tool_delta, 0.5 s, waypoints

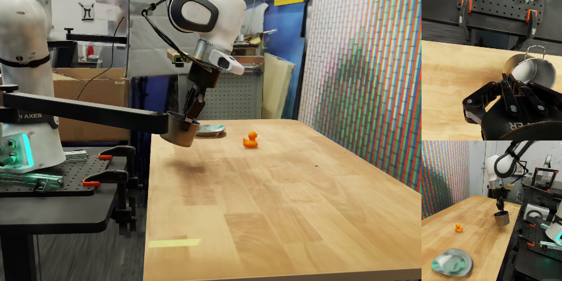R -65 226 1100, -35 93 -2, -21 -5 98, 6. Camera 339, 0 23 97, 100 -1 0

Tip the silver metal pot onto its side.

R464507488482532538495
